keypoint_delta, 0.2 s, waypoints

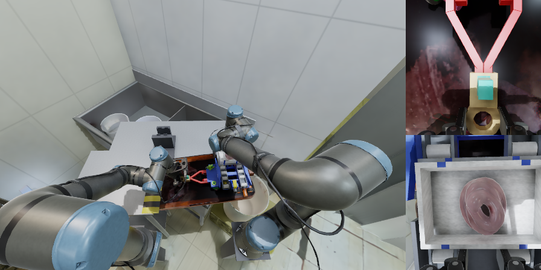R 174 822 572, 2 100 -1, -100 2 -9, 35. L -110 904 400, 27 96 4, 11 1 -99, 38. Camera 951, 2 77 63, 100 -2 0

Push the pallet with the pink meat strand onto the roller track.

R505500465496500499504500501 L499501501497499538506499462
